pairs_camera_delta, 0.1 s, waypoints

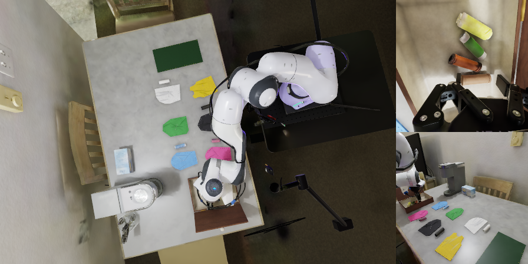R 57 339 1360, -2 35 94, 2 94 -35, 71. Camera 1414, 0 -10 -99

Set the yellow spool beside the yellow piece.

position x=+1 y=-21 z=-46 rotation rx=+0.1 ry=-0.4 rz=+0.0 grip=-1
